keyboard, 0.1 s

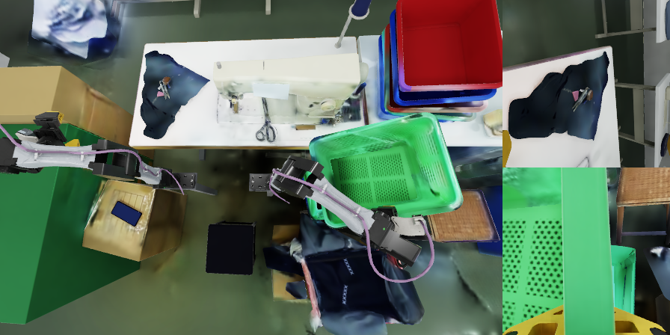R 421 745 -17, 69 64 35, 24 26 -94, 11. L -679 625 266, -12 58 81, 13 -80 59, 93. Camera 952, -7 98 19, 100 7 0

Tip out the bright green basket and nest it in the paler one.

R> d3 f25 s11 k1 j1 x11
